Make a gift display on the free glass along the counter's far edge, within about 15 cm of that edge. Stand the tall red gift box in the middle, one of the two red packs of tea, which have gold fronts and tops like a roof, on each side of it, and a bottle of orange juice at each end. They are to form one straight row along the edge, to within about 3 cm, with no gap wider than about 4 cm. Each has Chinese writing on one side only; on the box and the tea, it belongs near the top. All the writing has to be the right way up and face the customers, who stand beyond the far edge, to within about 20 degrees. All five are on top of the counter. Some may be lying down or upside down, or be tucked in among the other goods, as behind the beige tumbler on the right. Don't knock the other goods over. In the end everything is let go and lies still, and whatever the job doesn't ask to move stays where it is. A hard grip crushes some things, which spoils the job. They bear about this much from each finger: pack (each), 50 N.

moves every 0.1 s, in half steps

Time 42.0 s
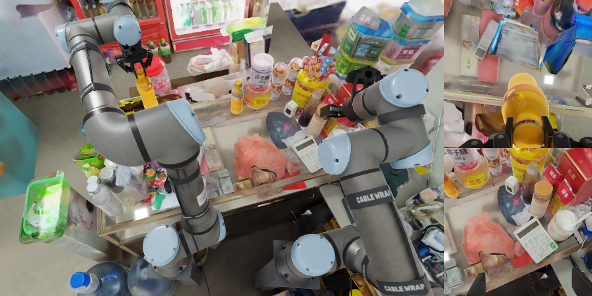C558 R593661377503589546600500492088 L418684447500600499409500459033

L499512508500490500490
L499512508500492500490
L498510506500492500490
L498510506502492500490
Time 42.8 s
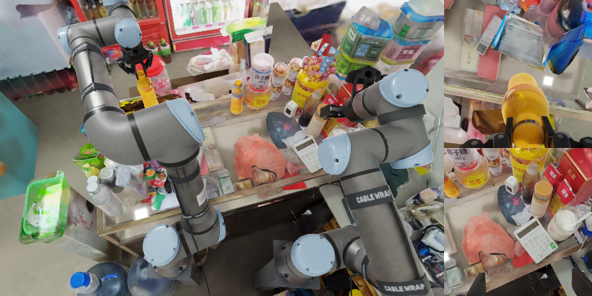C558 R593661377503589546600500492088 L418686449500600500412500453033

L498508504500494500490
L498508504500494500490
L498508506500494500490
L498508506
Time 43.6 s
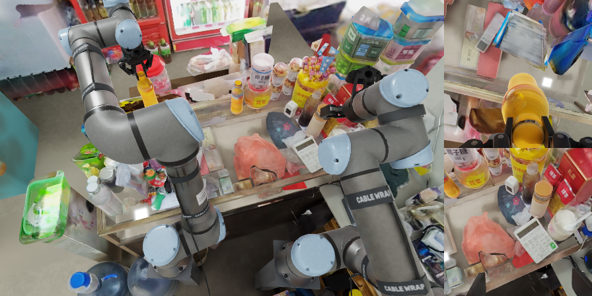C558 R593661377503589546600500492088 L418688450500600500414500449033

hold
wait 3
L500512500
L500524500
L500536500
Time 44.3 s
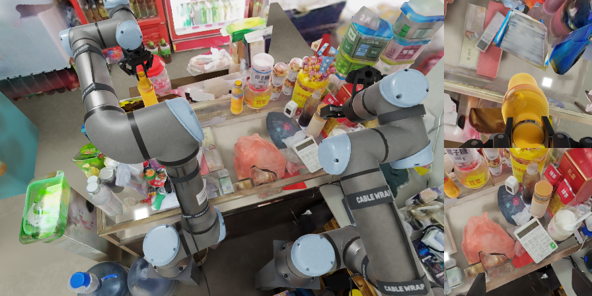C558 R593661377503589546600500492088 L418689450500600500414500449033

L500542500
L500546498
L500540498
L500542498
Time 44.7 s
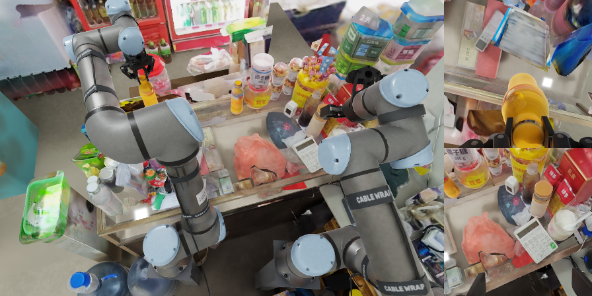C558 R593661377503589546600500492088 L418694450500600500414500449033

L500542498
L500546500
L500548500
L500540500
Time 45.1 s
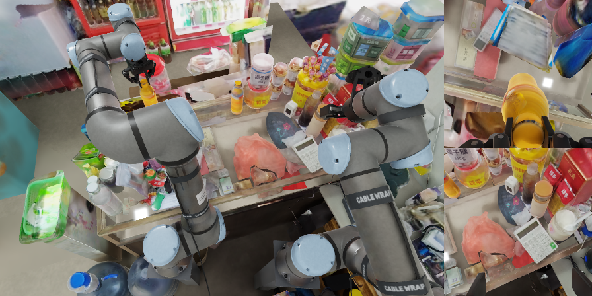C558 R593661377503589546600500492088 L418700450500600500414500449033

L500540500
L500542498
L500544498
L500548498
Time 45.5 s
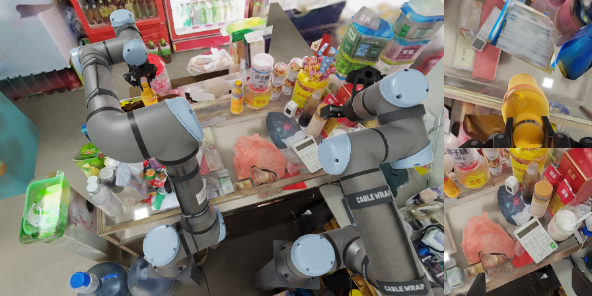C558 R593661377503589546600500492088 L418705450500600500414500449033

L500548498
L500542500
L500542500
L500544500
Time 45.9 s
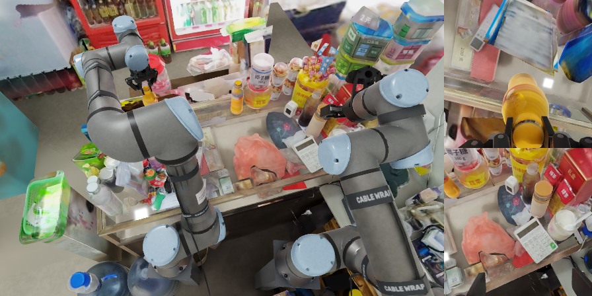C558 R593661377503589546600500492088 L418710450500600500414500449033

L500546500
L500548498
L500550498
L500550498
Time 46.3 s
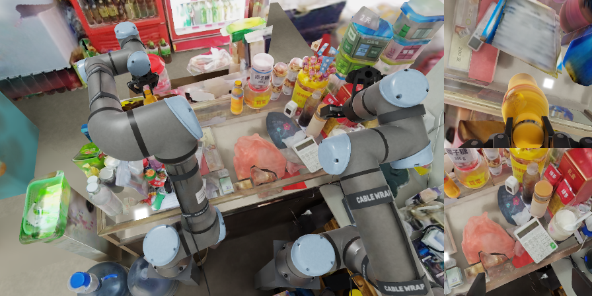C558 R593661377503589546600500492088 L418716450500600500414500449033

L500546498
L500546498
L500546500
L500546500
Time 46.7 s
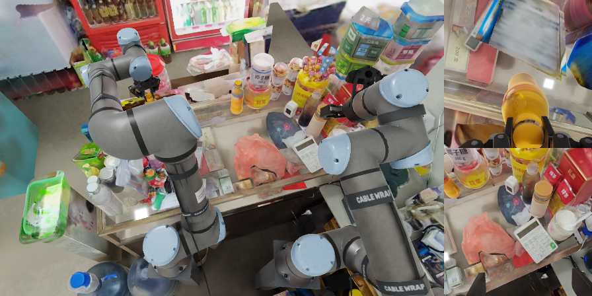C558 R593661377503589546600500492088 L418721450500600500414500449033

L500536500
L500530500
L500524498
L500518498
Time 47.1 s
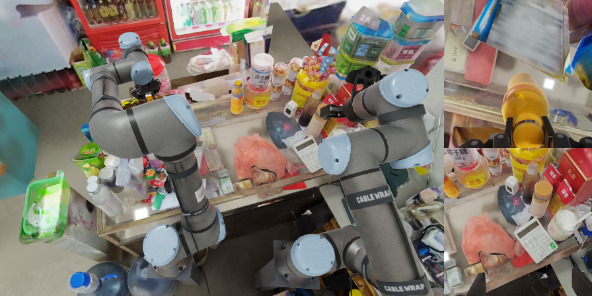C558 R593661377503589546600500492088 L418725450500600500414500449033

L500514498
L500510498500500500528
L500506500500500500528
L500504500500500500528
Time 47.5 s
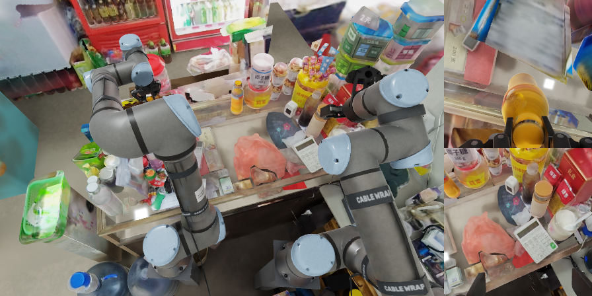C558 R593661377503589546600500492088 L418726450500600500414500449034

L500502500500500500528
L500500500500500500527
L500502498500500500512
hold
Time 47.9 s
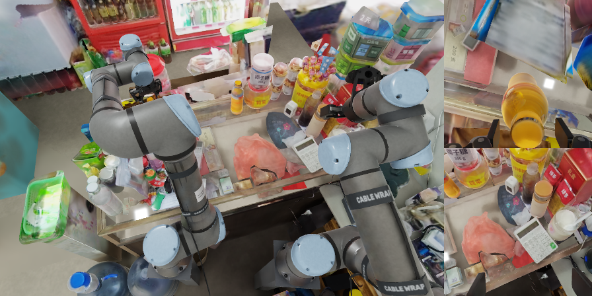C558 R593661377503589546600500492088 L418726450500600500414500449061

hold
hold
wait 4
L498452500
L498408500
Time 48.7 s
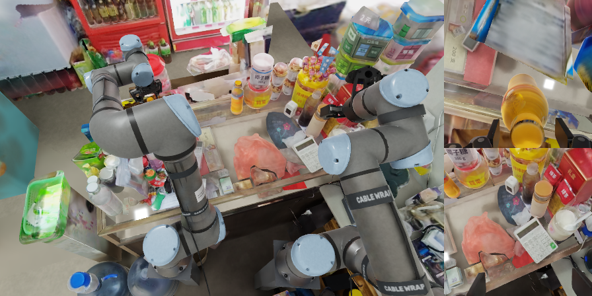C558 R593661377503589546600500492088 L418726450500600500414500449061

L498408502
L498424502
L500452500
L500474500
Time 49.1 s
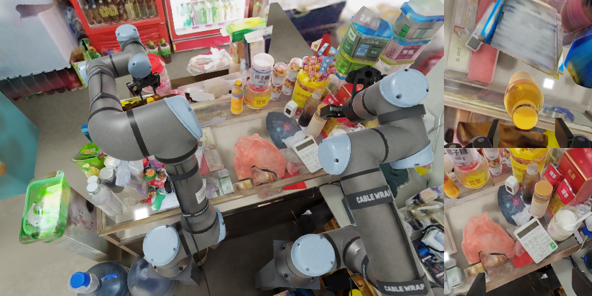C558 R593661377503589546600500492088 L418717450500600500414500449061

L500486500
L500494500
hold
hold
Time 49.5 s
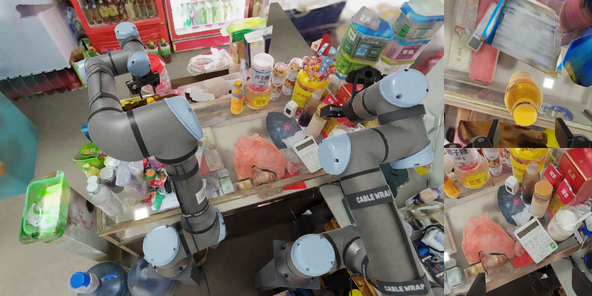C558 R593661377503589546600500492088 L418715450500600500414500449061

hold
hold
hold
hold
hold
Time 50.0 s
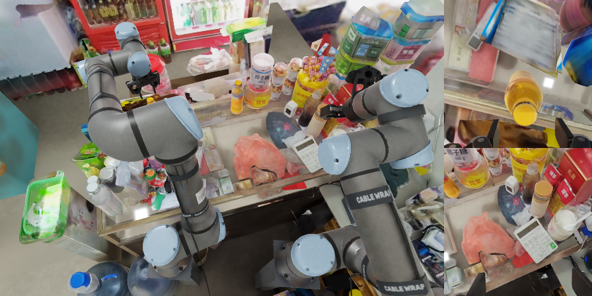C558 R593661377503589546600500492088 L418715450500600500414500449061

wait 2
L498496494
L491480479502504500500
L483458453506510498500
L477432421510516497500
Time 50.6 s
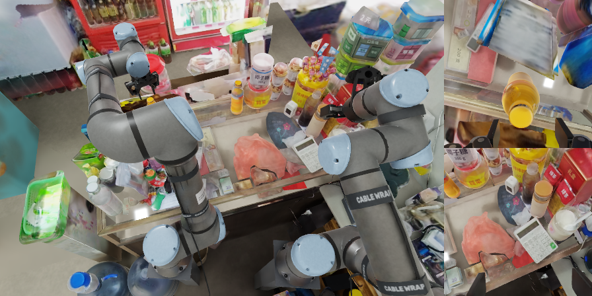C558 R593661377503589546600500492088 L417714447501600501413501450061

L470408388514522497500
L470394354518528499500
L476386325522534501500
L487386300526540504500
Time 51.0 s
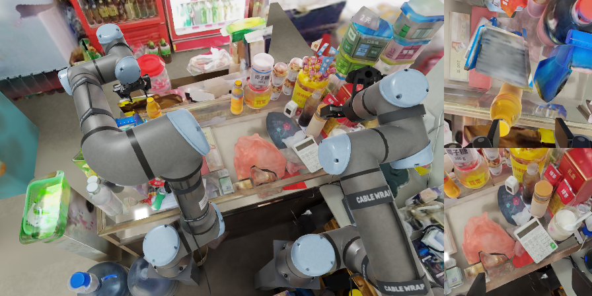C558 R593661377503589546600500492088 L413702431502600508409505460061

L500394284530544506500
L517412274533548510500
L533434273533550516500
L550460282533552520500
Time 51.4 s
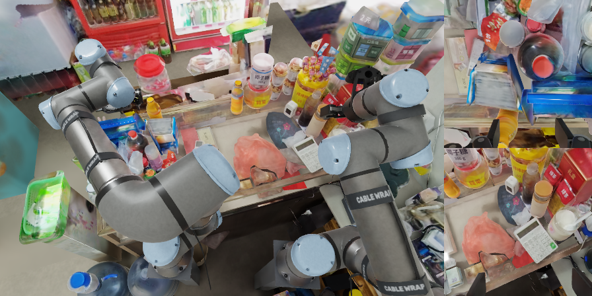C558 R593661377503589546600500492088 L414690404501598520402506479061

L562486295532552526500
L570512317530550530500
L573534339528548532500
L571552365526546534500
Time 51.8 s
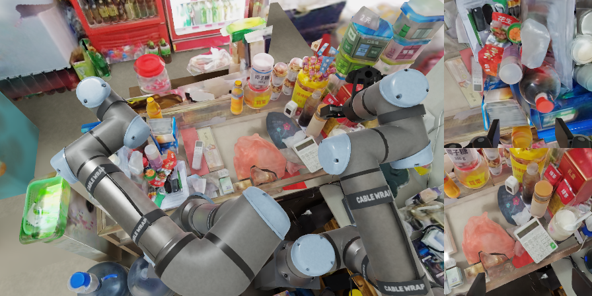C558 R593661377503589546600500492088 L422690381496594533400496500061

L565564389522542535500
L556570414518538533500
L546570435514532529500
L533562454512526525500
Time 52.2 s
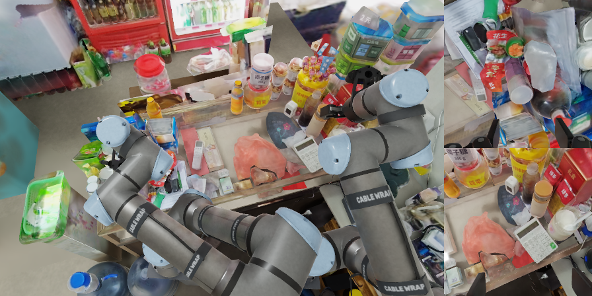C558 R593661377503589546600500492088 L429698369490590542403482515061

L524546470507518520500
L515530481505512512500
L507518489503506508500
L504508496
